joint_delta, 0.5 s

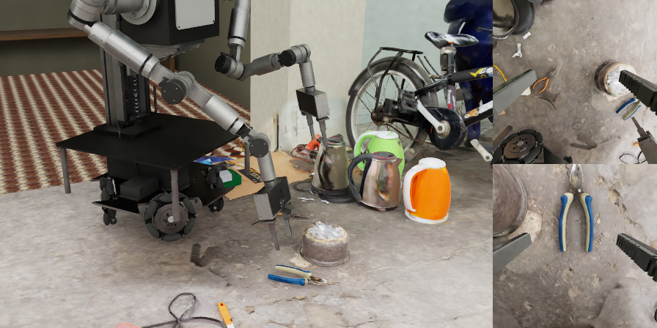R joints 145 -106 -95 5 -14 38 21, 556 -136 126, 26 1 -97, 7 -100 1, 92. L joints -99 -120 110 -92 35 101 -62, 515 231 335, 19 9 -98, 72 -69 8, 92. Torso joints 186. Base. Camera 1185 -1517 919, -45 82 -34, 88 48 0

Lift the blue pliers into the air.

R509499491518510491502500 L477506509515466537446500 T479 B500500500
